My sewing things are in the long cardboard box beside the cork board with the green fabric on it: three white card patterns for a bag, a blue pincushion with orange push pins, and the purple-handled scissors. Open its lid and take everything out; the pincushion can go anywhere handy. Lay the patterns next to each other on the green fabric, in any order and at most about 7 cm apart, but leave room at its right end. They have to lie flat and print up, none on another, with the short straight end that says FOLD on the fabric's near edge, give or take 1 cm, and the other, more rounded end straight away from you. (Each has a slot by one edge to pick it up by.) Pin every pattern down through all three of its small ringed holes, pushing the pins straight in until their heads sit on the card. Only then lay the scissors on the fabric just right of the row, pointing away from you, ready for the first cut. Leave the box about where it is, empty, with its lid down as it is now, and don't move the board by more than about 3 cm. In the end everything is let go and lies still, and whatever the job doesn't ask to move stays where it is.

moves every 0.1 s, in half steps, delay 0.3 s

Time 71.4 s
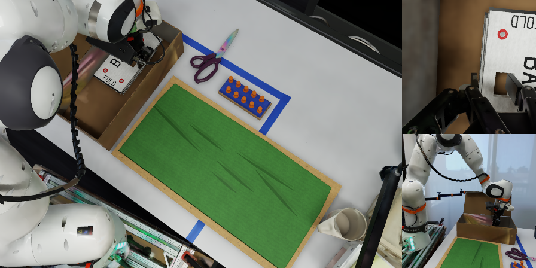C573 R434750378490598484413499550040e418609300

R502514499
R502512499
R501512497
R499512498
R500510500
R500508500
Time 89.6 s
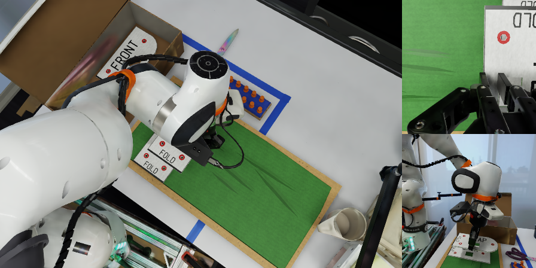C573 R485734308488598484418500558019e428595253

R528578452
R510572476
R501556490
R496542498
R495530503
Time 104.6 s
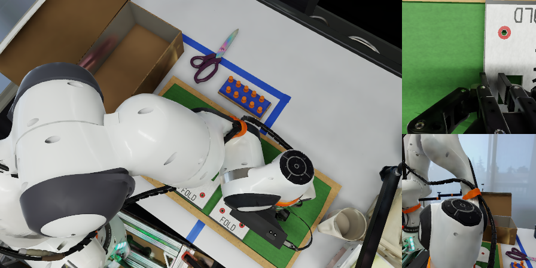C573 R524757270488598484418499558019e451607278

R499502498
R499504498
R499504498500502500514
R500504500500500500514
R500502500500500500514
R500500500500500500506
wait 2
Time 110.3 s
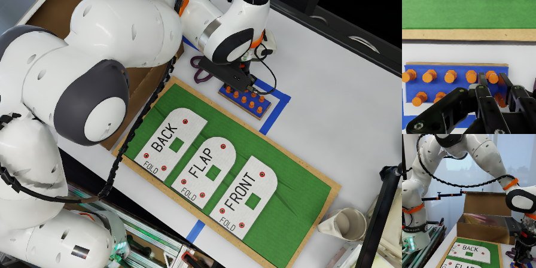C573 R505751358488598481418501558021e441617303

R501510511
R502508512506502499500
R502506512506502499500
R501506511
R499504507
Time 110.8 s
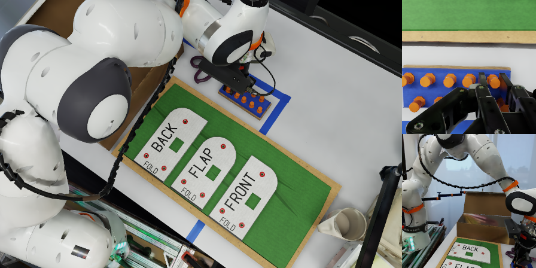C573 R505753357487597480418501557021e442618304

hold
hold
hold
hold
hold
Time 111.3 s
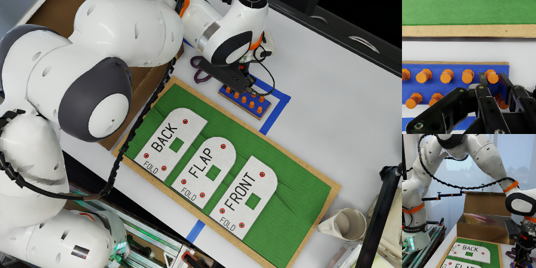C573 R505754359488598483419500558021e442619305

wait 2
R499500498501498502479
R500500500501498502479
R498484497500498500482
R494470494500500500489
R490446490500500500489
R482424485500500500489
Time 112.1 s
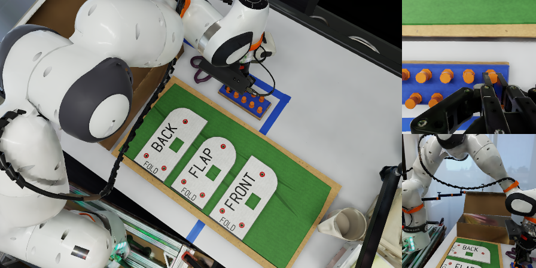C573 R505754359488598483419500558012e442619304

R451420459
R421420434
R382442406494500501490
R357460390494502501490
R354478388
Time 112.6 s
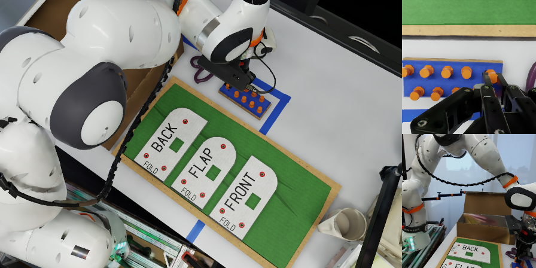C573 R504747359488598486418498558012e440614300

R361486393
R392506412
R420524433
R453532453
R473538469
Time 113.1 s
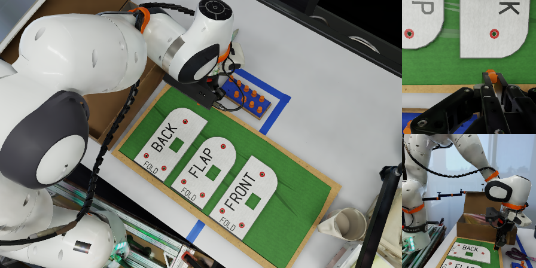C573 R482744344486597483418498557012e432603286

R485530481
R490524490
R493516495
R493508499
R494504501
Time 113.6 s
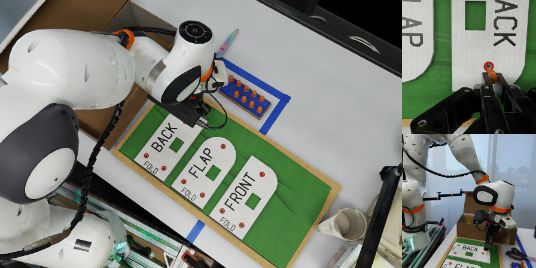C573 R475749336487598483418499557012e430601282

R494502501
R494502501
R494502501
R495502498
hold
hold
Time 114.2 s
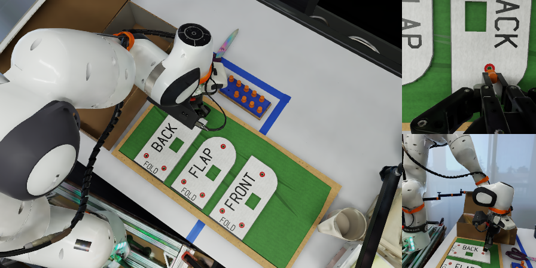C573 R474751336487598483418499557012e430601283

R503500498
R503498498
hold
hold
hold
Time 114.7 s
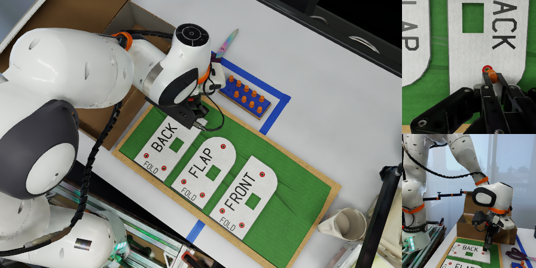C573 R473751336487598483419499558012e430601283

hold
R500506500
R499512498
R499518498
R499522498
R500524500
R498526501
R498526501
R497528502
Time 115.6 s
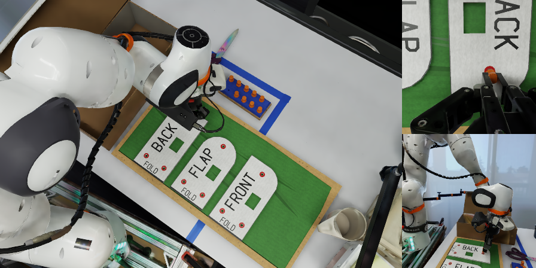C573 R474753335487598483419500559012e430602284

R496522500
R496518500
R496512500
R496510500
R496510500
